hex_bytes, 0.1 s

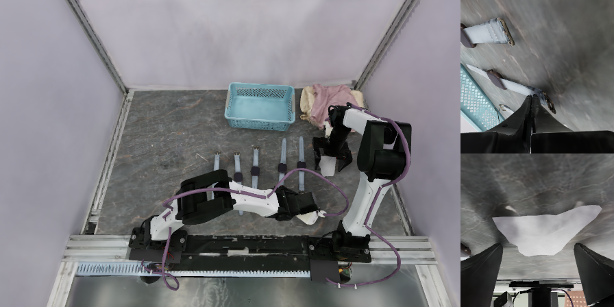R 372 857 427, -2 99 -16, 99 0 -14, 86. L 180 852 322, 33 77 55, -40 64 -65, 2. Camera 869, -3 87 50, 100 3 0

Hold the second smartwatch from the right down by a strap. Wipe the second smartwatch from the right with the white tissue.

8008008008008008000088008008008107F9805FBC
